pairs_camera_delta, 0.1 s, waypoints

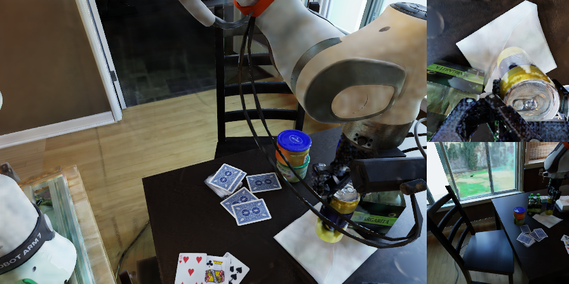R 245 111 547, 3 75 66, -100 8 -4, 59. Camera 623, -4 -75 -66

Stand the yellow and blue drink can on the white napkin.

position x=+3 y=+17 z=+13 rotation rx=-0.5 ry=+1.4 rz=+0.6 grip=-40
